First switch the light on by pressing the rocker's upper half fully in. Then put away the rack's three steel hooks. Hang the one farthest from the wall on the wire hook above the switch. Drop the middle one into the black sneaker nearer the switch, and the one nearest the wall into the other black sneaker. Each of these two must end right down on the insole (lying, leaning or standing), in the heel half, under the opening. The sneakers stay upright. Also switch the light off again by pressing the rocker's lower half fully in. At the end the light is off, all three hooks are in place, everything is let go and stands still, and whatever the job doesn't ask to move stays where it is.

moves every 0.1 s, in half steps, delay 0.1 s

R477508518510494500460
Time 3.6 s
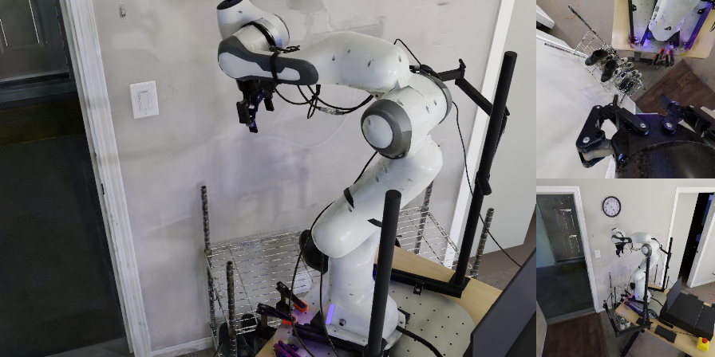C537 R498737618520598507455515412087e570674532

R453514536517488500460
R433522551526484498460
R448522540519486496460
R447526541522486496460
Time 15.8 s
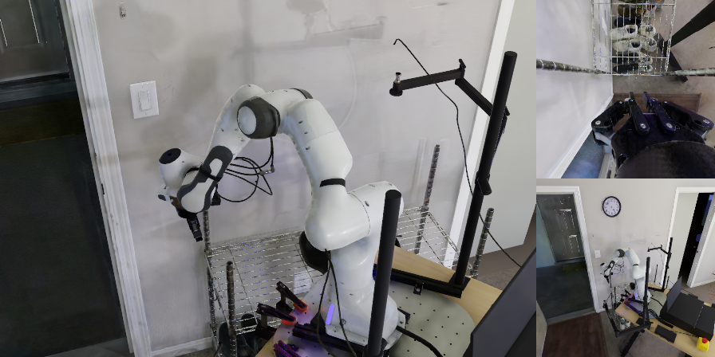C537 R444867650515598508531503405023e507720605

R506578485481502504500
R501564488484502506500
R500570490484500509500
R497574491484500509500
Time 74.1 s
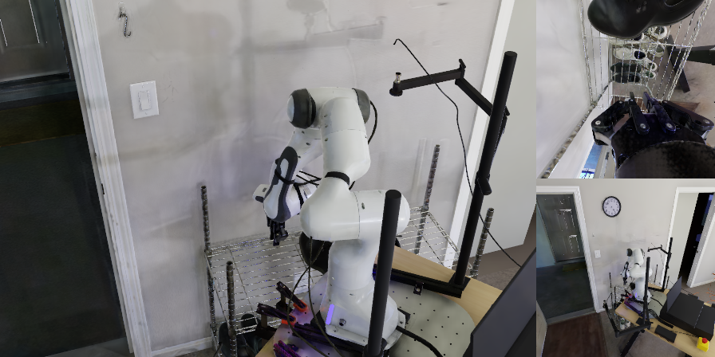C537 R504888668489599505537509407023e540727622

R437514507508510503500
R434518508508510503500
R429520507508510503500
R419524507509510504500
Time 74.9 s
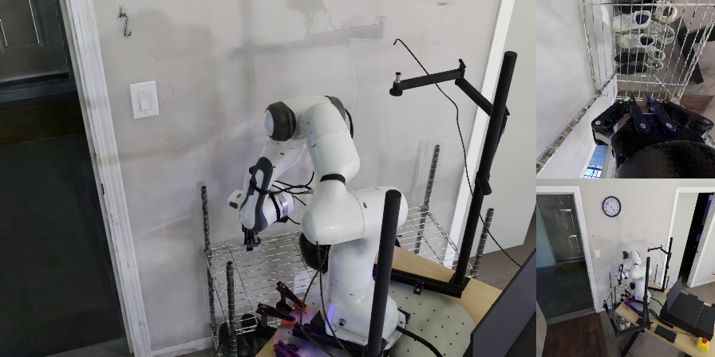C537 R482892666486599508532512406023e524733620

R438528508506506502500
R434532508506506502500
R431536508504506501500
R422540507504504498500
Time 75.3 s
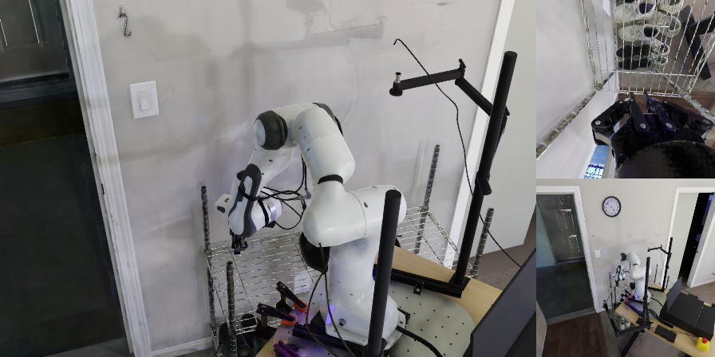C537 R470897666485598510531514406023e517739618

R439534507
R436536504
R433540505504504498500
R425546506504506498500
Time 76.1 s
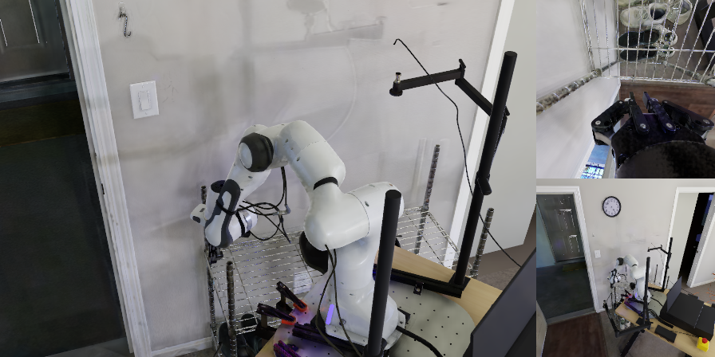C537 R451907664485598510531514406023e507754613

R468578507504504498500
R477574508503504499500
R484564509503504499500
R489552509503504499500
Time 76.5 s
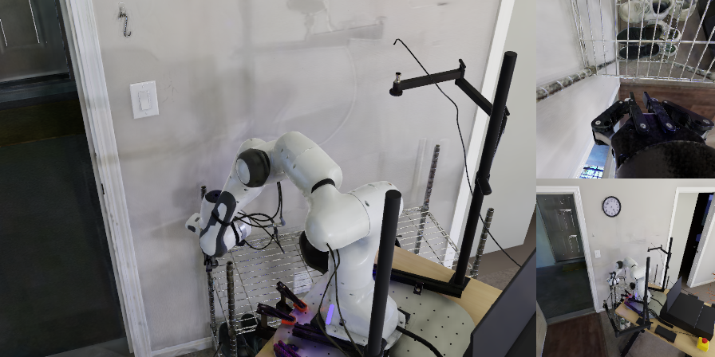C537 R448916664485598510531514406023e506763612

R489542509
R487534505
R488528504
R487526501
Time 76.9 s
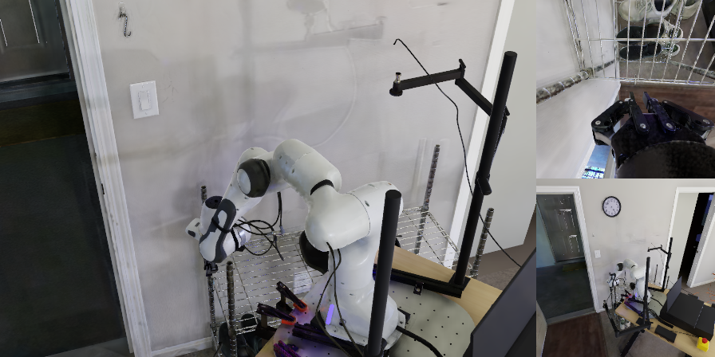C537 R447922665485598510530514406023e506770610

R490524500
R491526499
R491520499
R494514498
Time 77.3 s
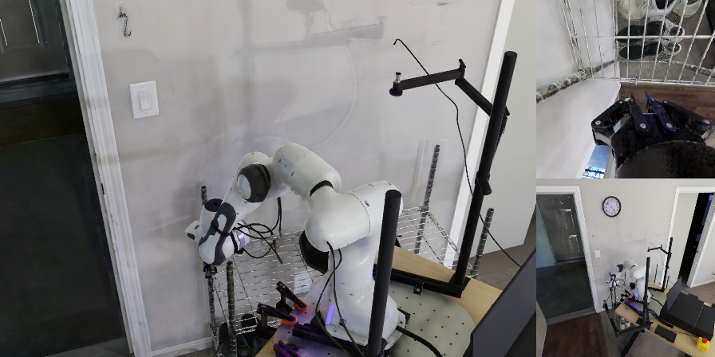C537 R446925665485598510530514406023e506774610

R494508498
R494506498
R494504498
R495504497
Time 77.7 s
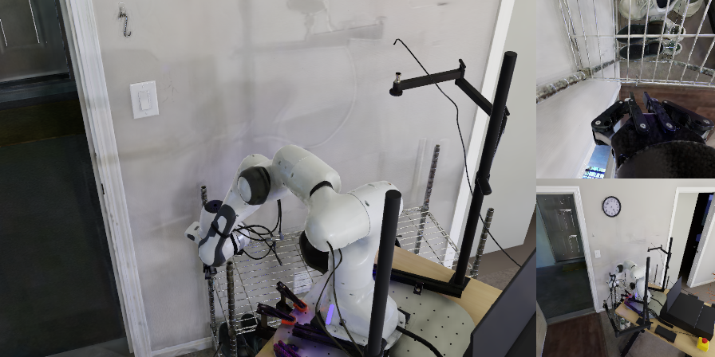C537 R446926666485598511530515406023e506775609

R498504496
R499504497
hold
R503500502
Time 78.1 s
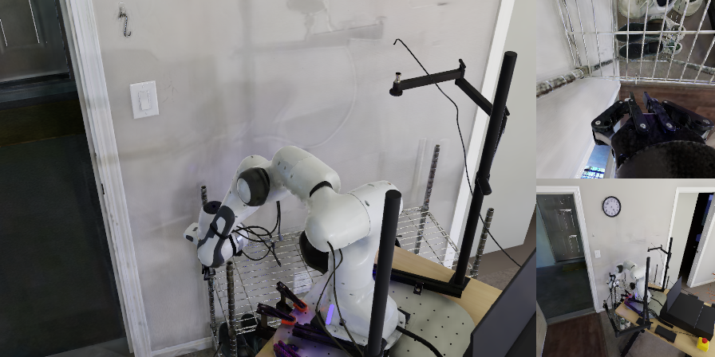C537 R445926665485598510530514406023e506776609

R504500505
R502498504
hold
hold
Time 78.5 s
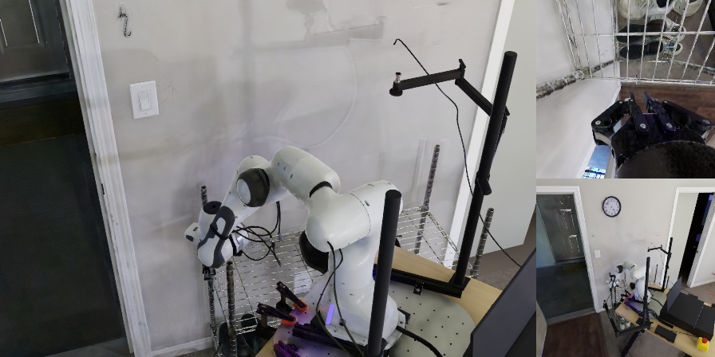C537 R445926665486598511529515406023e506776608

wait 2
R504514501
R508526503
R508530503
R507534505
R507532505
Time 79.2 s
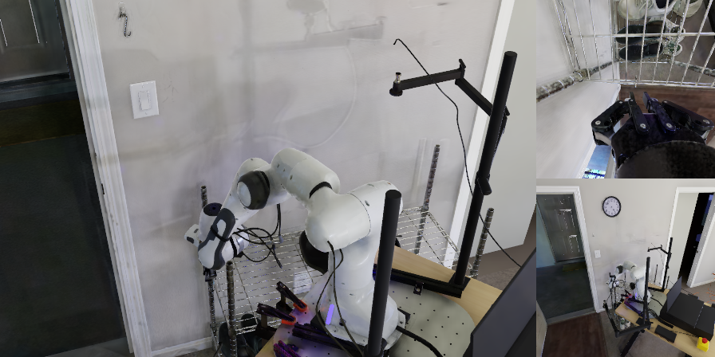C537 R446929665486598511529514405023e506778608

R505528506
R504524508
R504520508
R506518509
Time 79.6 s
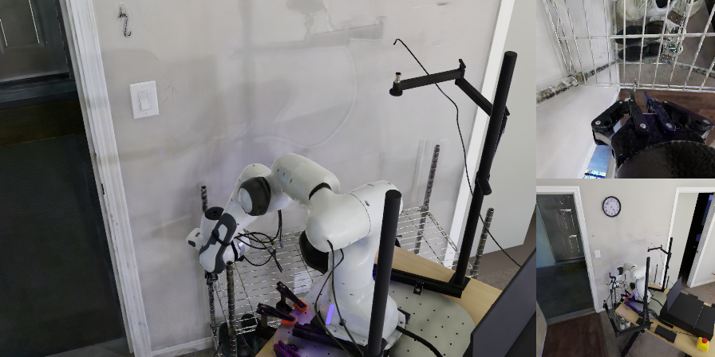C537 R447932665487598511529515405023e507782607

R509516508
R510512510
R509508508
R507506507
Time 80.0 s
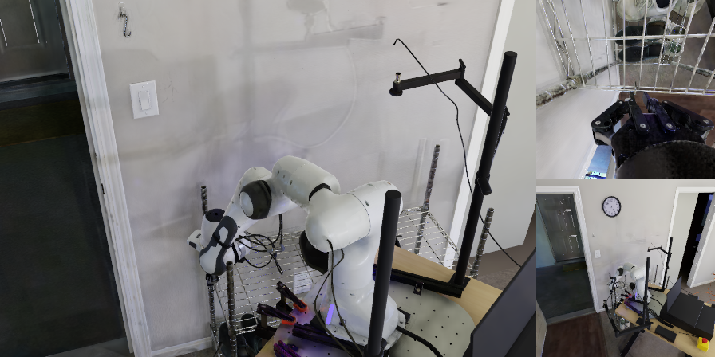C537 R448934666487598512528515405023e508785606

R504504505
R505502503
R503502502
R503502502
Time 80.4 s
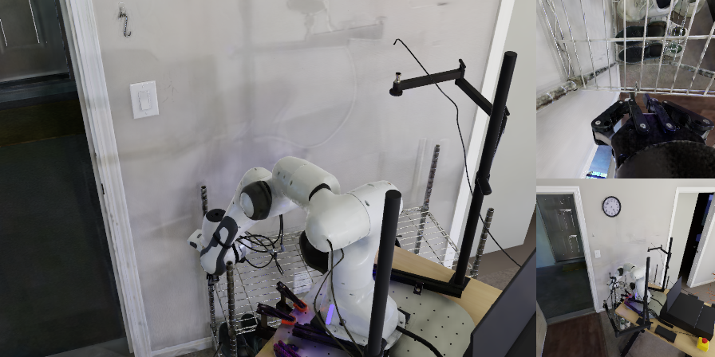C537 R448934666487598512528515405023e508785606

R503502502
R503502502
R503502502
R504502501
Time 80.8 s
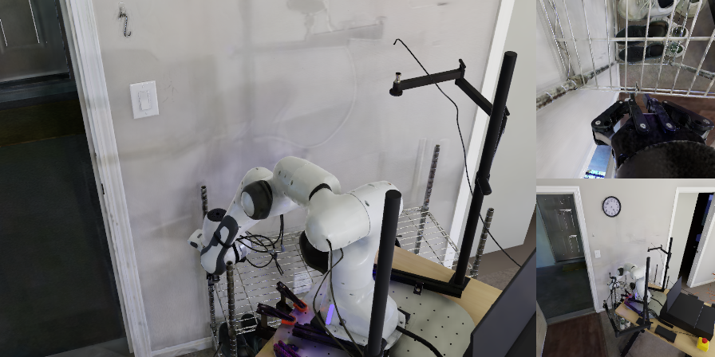C537 R448934666486598511529515406023e509785606

R504502501
R504502501
R504502501
R504502501
R504502501
R504502501
R504502501
R504502501
R504500501501500498476
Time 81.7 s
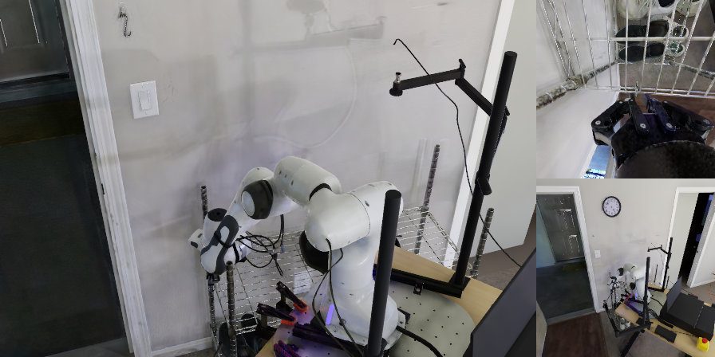C537 R448934666485598511529515406023e509786606

R504500501501500498476
R504500501501500498478
R503498502503500499488
R504498505503500499494
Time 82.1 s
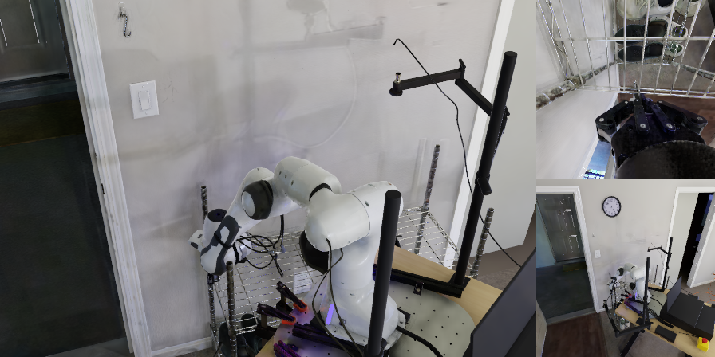C537 R448935666485598511529514406006e509786606

R504498505503500499494
R502498504503500499494
R502498504
R502498504
R502498504
R502498504
R499486504
R495474504
R487444501
R480414498
R479374492
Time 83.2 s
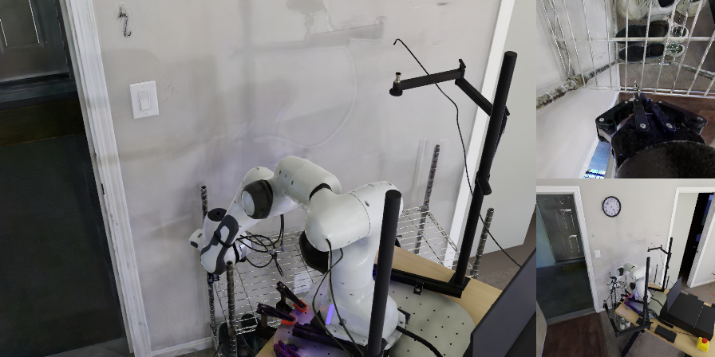C537 R448933667485598511530515406006e508784607

R480344484
R498332474
R520328468
R562344460
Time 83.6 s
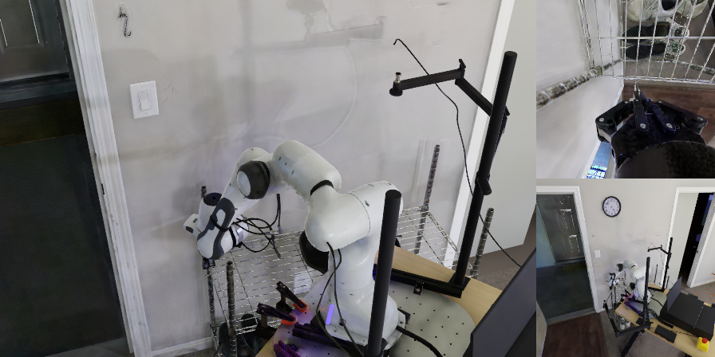C537 R445917670485598513530517406006e506768611

R595362454
R607386450
R607404450
R596412450
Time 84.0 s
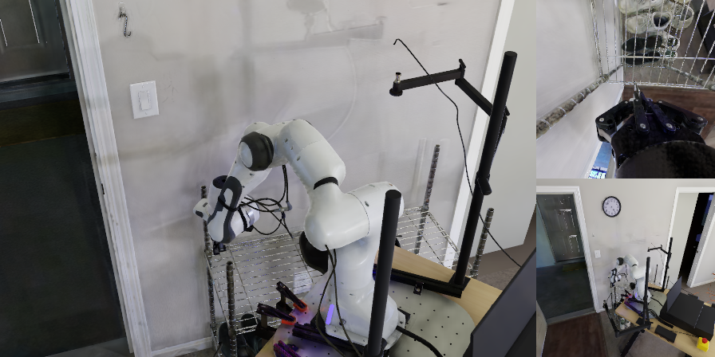C537 R457902670487598513530516406005e509748614

R560428452
R554430457
R553428462
R564426467
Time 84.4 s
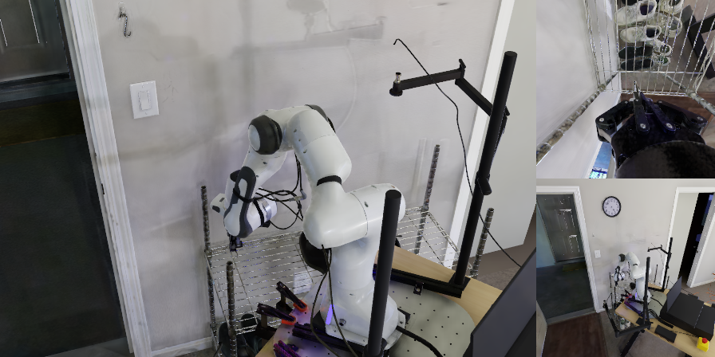C537 R472895668488599512528515405005e516737617

R548434470
R553434473499498504494
R556436476
R563434476499500504494
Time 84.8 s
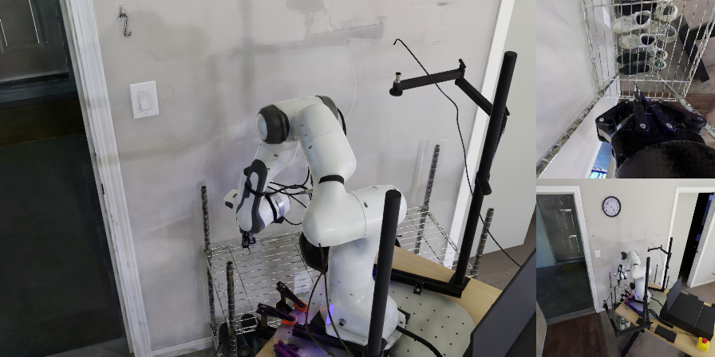C537 R482891667488599511528514405005e521732618

R543442476
R545442478
R549444478502500504494
R558444479
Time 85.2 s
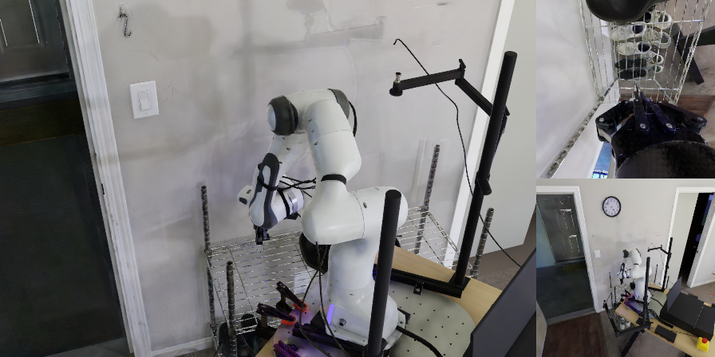C537 R495887667489599510526513404005e529726619

R540450481
R545452485502500504494
R552454488502502504494
R563454490
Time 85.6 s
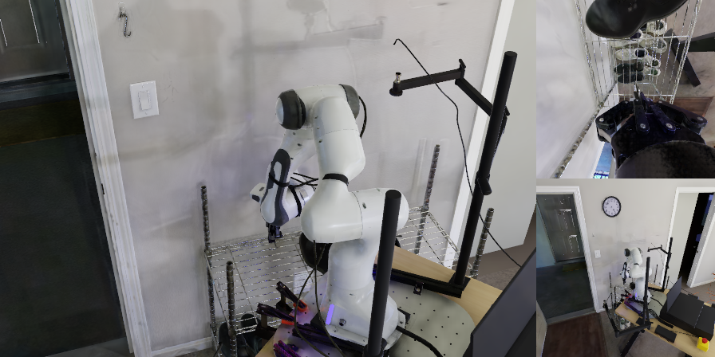C537 R504885667490599510525512404005e534723619

R546456490
R549458493502502504494
R551462494
R559462495502504504494
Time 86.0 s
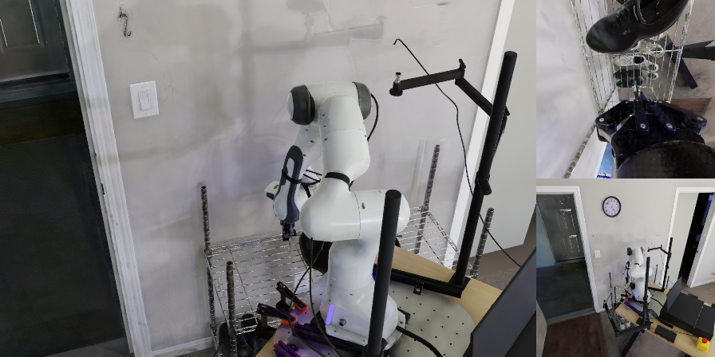C537 R516883667491599510523512403005e542721620

R541464494
R545466495502502504494
R548466497503502502494
R557468498502504501494
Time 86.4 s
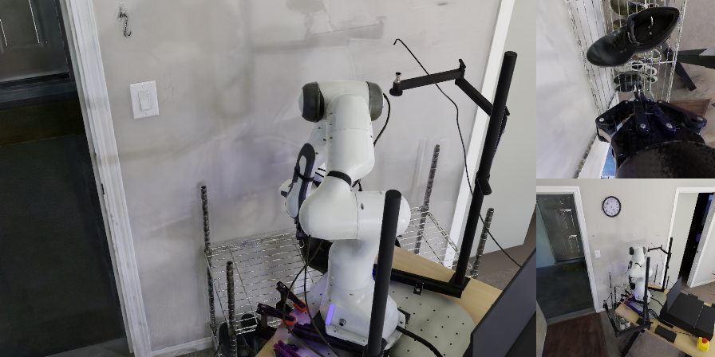C537 R529883668492599510519511402005e550720620

R540468499
R547468499502502501494
R552468499502502501494
R563468500500504500494
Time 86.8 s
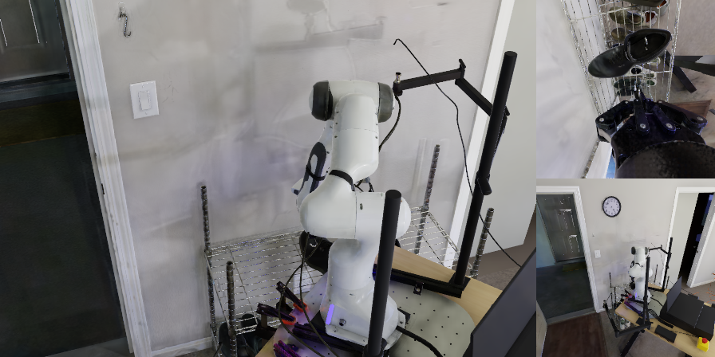C537 R539883669493599510516512402005e556720620

R546468500
R548468501500502500494
R550470505500502500494
R558470508500504500494
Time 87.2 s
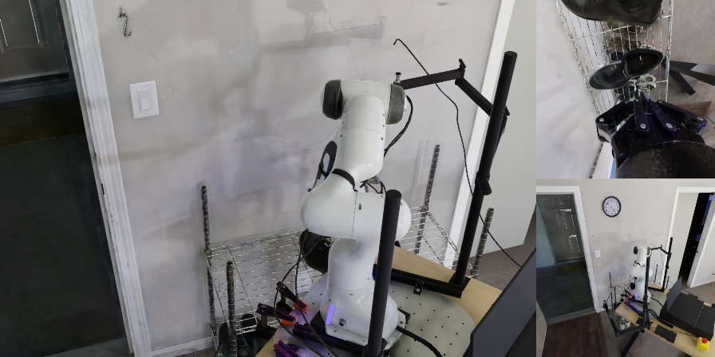C537 R553882670494599510512511401005e564720619

R539472510
R544472514502502501494
R547474516500502500494
R558474518500504500494
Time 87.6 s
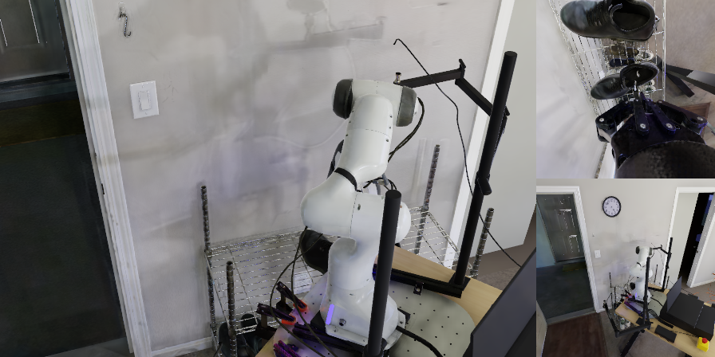C537 R563882670496599510509510401005e570719618

R542474517
R545476519502502501494
R548478519502502501494
R558480521500504500494
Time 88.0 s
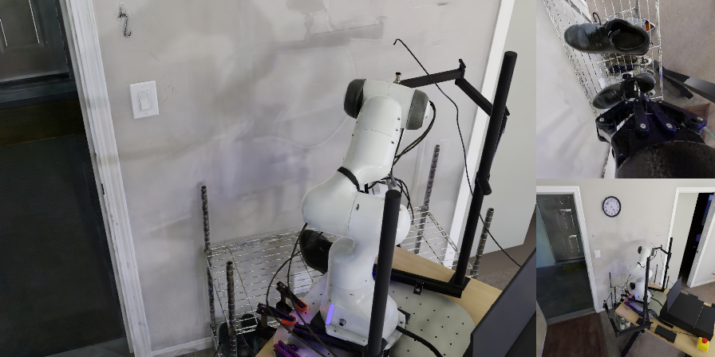C537 R575881671497600509506509401005e577719615

R540482520
R543484522502502501494
R547486523502502501494
R553488525502502501494
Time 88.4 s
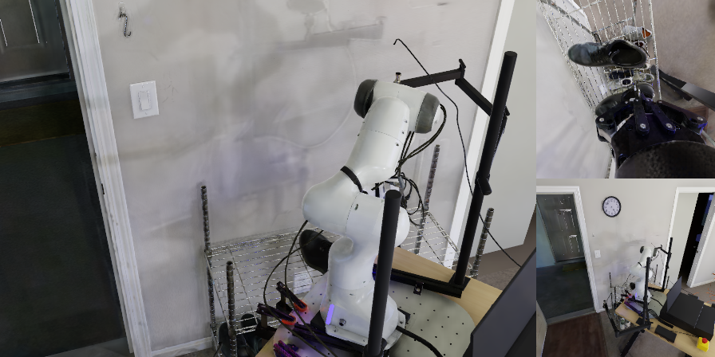C537 R586880672499600508503508400005e583719613

R542490524
R533492526503502502494
R525494524
R517494524503502502494
